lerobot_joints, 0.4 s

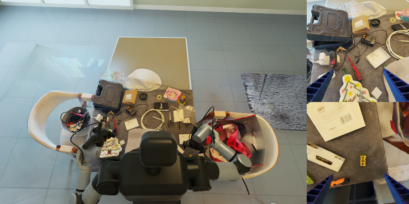R joints -8 -69 18 -129 -70 91 -26, 186 -291 100, -10 7 -99, -34 -94 -3, 103. L joints 24 37 27 -142 55 60 96, 343 322 226, 78 -20 -59, -26 -97 -1, 103. Camera -90 -9 1401, 47 0 -88, -2 -100 -1
{"right_j1.pos": -7.7, "right_j2.pos": -68.8, "right_j3.pos": 17.8, "right_j4.pos": -129.1, "right_j5.pos": -70.1, "right_j6.pos": 90.8, "right_j7.pos": -25.8, "right_grip.pos": 100, "left_j1.pos": 24.4, "left_j2.pos": 36.8, "left_j3.pos": 27.0, "left_j4.pos": -142.4, "left_j5.pos": 55.3, "left_j6.pos": 59.7, "left_j7.pos": 95.6, "left_grip.pos": 100}

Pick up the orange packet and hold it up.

{"right_j1.pos": -8.3, "right_j2.pos": -70.2, "right_j3.pos": 18.2, "right_j4.pos": -128.6, "right_j5.pos": -71.8, "right_j6.pos": 91.7, "right_j7.pos": -24.7, "right_grip.pos": 100, "left_j1.pos": 24.4, "left_j2.pos": 36.8, "left_j3.pos": 27.0, "left_j4.pos": -142.4, "left_j5.pos": 55.3, "left_j6.pos": 59.7, "left_j7.pos": 95.6, "left_grip.pos": 100}
